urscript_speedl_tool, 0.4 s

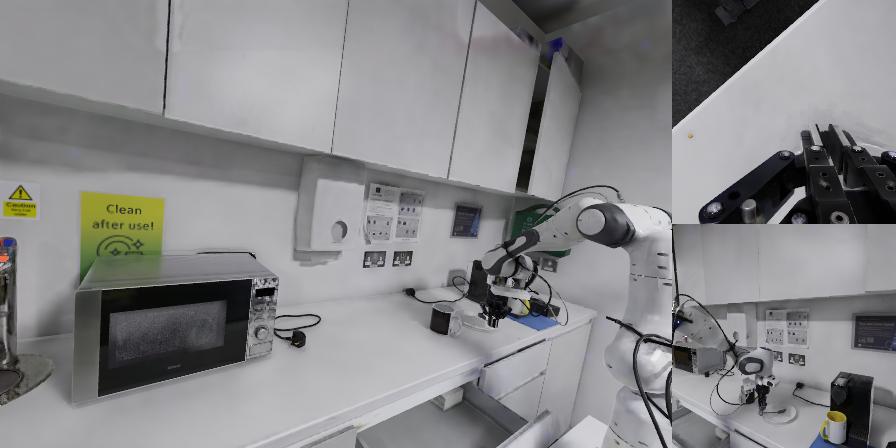R 726 454 1100, -2 100 -10, -99 -1 13, 12. Camera 501, 1 10 100, 99 -12 0

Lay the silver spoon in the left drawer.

speedl(in_tool([0.002, 0.001, -0.024, 0.00, 0.00, 0.00]), a=5)
rq_move(254)
